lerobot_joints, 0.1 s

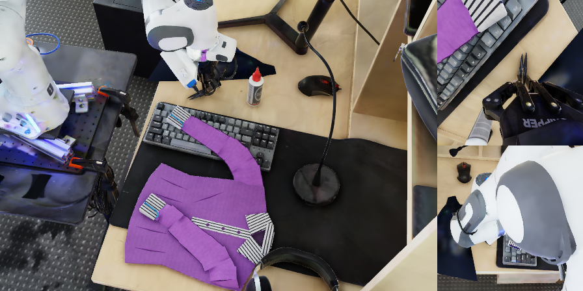R joints 19 21 2 -144 2 168 -22, 439 169 19, 4 3 -100, -65 76 0, 18. Camera 608 -701 1120, -8 52 -85, 99 16 1
{"j1.pos": 19.1, "j2.pos": 20.9, "j3.pos": 1.7, "j4.pos": -144.2, "j5.pos": 1.6, "j6.pos": 168.0, "j7.pos": -22.0, "grip.pos": 20}

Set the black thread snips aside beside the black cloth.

{"j1.pos": 19.0, "j2.pos": 20.6, "j3.pos": 1.8, "j4.pos": -144.5, "j5.pos": 1.8, "j6.pos": 168.0, "j7.pos": -22.0, "grip.pos": 22}
